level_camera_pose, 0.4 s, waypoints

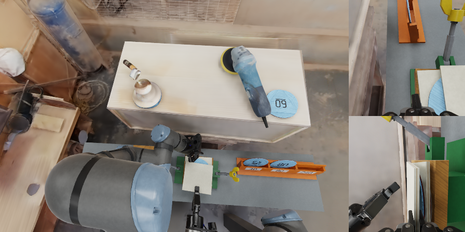R 77 958 -21, 13 17 98, -3 98 -17, 8. L 102 943 150, 60 79 -13, -13 -7 -99, 0. Camera 1770, -3 94 35, 100 3 0
R519740245513517598497598483008 L525736288560579487487493401000

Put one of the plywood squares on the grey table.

R520737245513517598497598483000 L526736288
